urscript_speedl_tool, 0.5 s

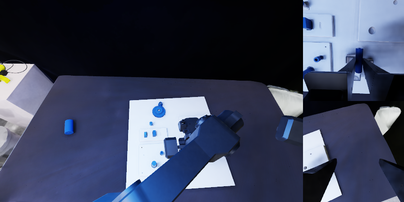R 402 350 115, 18 85 49, 93 0 -36, 85. L 129 489 115, -1 99 17, 100 -1 7, 11. Camera 548, -1 84 55, 100 1 0

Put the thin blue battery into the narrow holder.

speedl(in_tool([0.000, 0.000, 0.000, 0.00, 0.00, 0.00]), a=5) # right
rq_move(0) # right
speedl(in_tool([-0.057, 0.048, -0.003, 0.00, 0.00, 0.03]), a=5) # left
rq_move(255) # left
